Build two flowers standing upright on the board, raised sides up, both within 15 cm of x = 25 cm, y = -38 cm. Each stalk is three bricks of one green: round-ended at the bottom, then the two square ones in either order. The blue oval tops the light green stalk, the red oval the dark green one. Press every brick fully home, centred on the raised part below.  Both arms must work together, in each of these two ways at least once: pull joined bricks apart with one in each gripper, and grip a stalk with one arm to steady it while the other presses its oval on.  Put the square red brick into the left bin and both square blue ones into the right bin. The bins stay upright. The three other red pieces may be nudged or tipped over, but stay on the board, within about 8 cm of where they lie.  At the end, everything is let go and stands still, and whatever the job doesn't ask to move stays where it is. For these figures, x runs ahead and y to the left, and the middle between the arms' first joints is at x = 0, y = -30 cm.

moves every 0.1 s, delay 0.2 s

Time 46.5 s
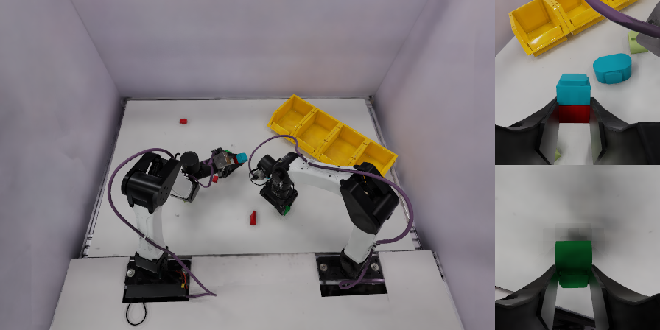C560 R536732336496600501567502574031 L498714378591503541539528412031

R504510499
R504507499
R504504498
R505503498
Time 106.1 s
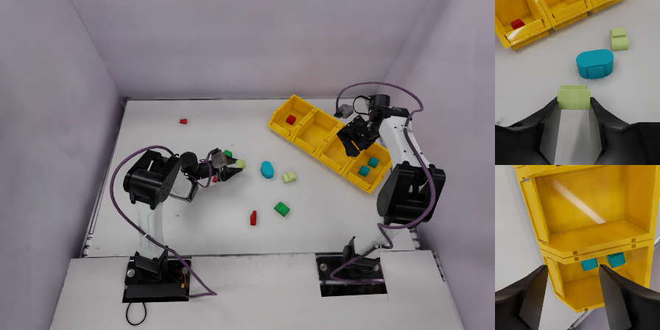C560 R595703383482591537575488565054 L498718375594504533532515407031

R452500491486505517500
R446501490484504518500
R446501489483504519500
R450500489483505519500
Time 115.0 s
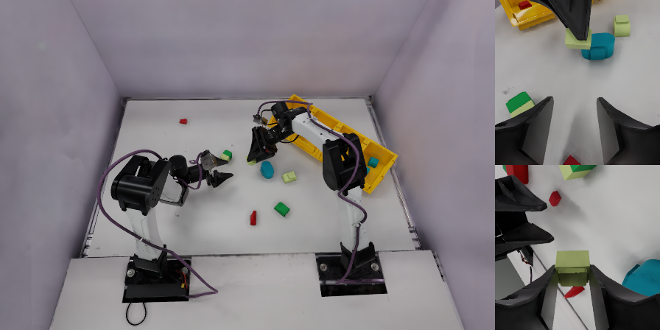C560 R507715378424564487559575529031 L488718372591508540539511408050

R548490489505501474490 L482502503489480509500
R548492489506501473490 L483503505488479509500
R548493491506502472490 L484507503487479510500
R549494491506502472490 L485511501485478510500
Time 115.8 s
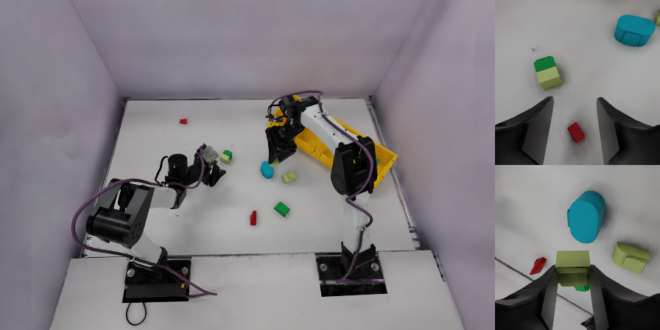C560 R528713375460592496586539532031 L479718372569531565568503427050

R546514487503502474490 L486500510489479506500
R540515489503502477490 L488498511492482505500
R527514494504501484490 L493500511494486503500
R517512497504501489490 L498499511497491502500
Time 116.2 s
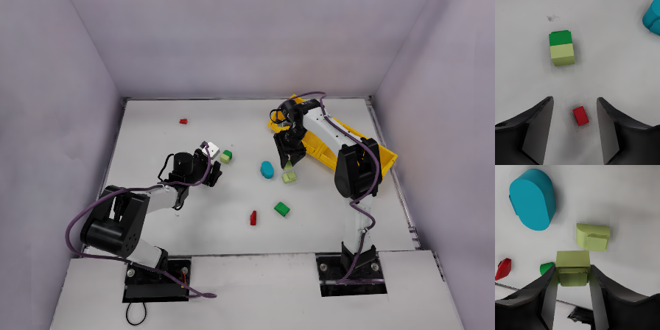C560 R540718373483599499594516531031 L474721373552546572581500441050

R510509498504501493490 L503497513499494500500
R506506499504501495490 L505498512499496500500
R505506498503501496490 L506500511499496499500
R505505498502501496490 L507499510500497499500
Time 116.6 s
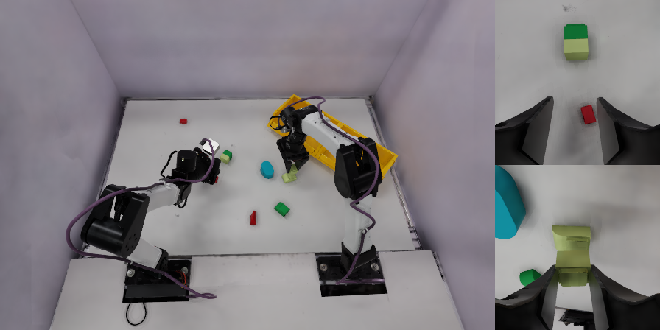C560 R544723372493600501595506531031 L472722375544552574586501449050

R505506497502501497490 L507498510
R505507496501501497490 L508497511501498499500
R505507495501501497490 L508495511
R504503495501501497490 L508493510
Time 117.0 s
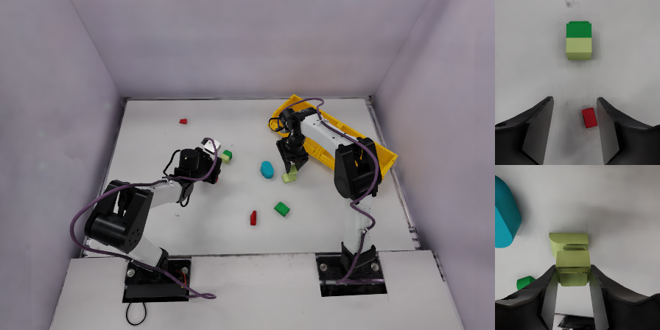C560 R545725373495600503595504531031 L473724376541554573587501451050

R504501496501501497490 L506493508
R504499495 L506494507
R504499495 L506494507
R505499495 L505495506
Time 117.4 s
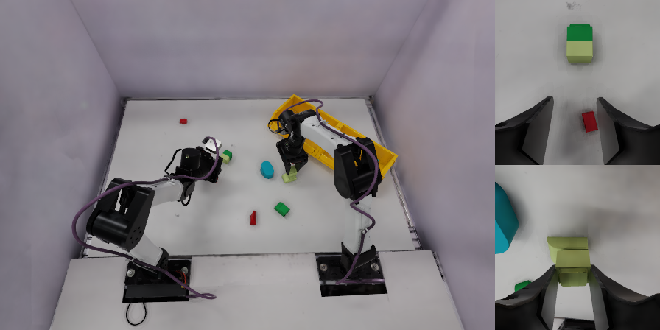C560 R545727373495600504595503531031 L473724377540554574588501452050

R504499495 L504496504
R503497497 L502497502
R501496498 L502497502
R500495500 L501497502
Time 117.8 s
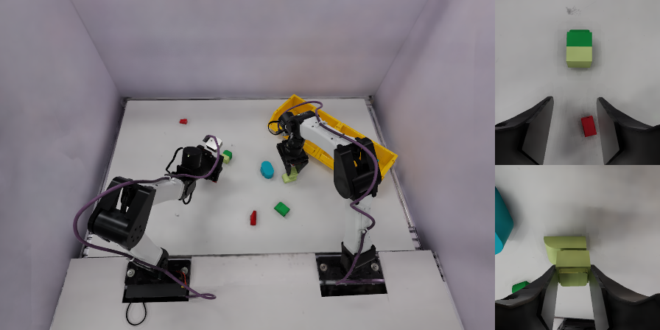C560 R546728372497600503595502530031 L474724378540554574588500452050

R500497499 L500498502
L500498501
hold
hold
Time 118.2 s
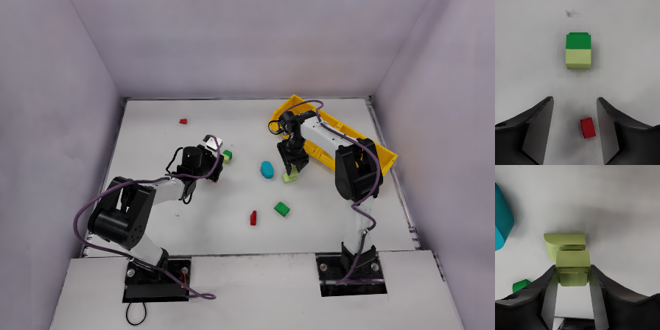C560 R546726372498600505595501530031 L474723378541553575588500452050

hold
R499501497498499500490 L507506509499500501500
R498501496 L514511516498501501500
R498501496 L514511516
R498502497 L512514513
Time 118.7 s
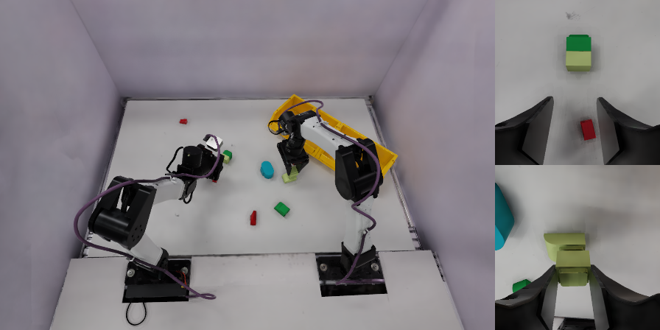C560 R546726372498600505595501530031 L475723380541553575588500452050

R499503497498499499490 L508511511
R500503497 L508509514
R500504497 L507508512
R501505498 L506506509
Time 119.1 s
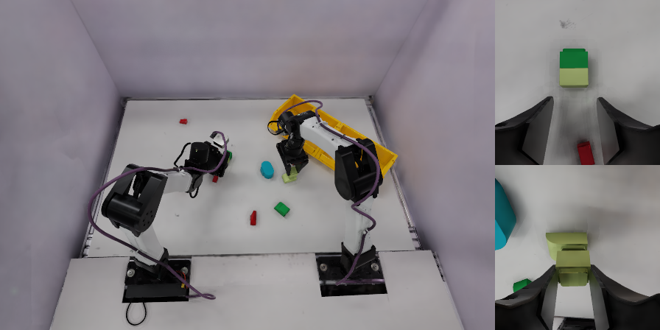C560 R545726372498600504595501531031 L479727385541554573587500451050

R501505498 L505505507
R501506498497500499490 L506505507
R501507498 L505505506
R501508498497500499490 L503504504
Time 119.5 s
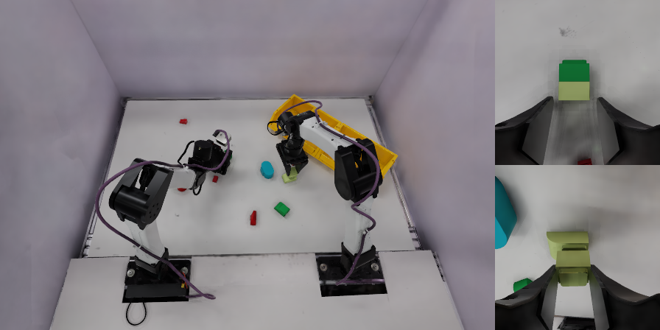C560 R545726371498600504595501531031 L481730388541554573587500451050

R501509498497500499490 L502502501
R501511498496500499490
R501512497496500499490
R501512497496500499490
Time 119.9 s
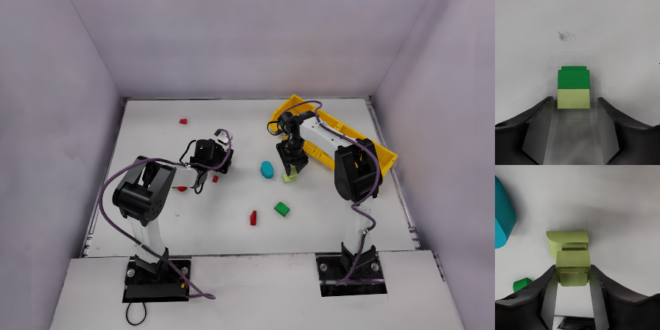C560 R545726371498600504595501531031 L482730389542554573587500451050

R501512497496500499490
R501512497496500499490
R501512497496500499490
R501511498496500499490
R501508498497500499490
R500503499
R500502500
hold
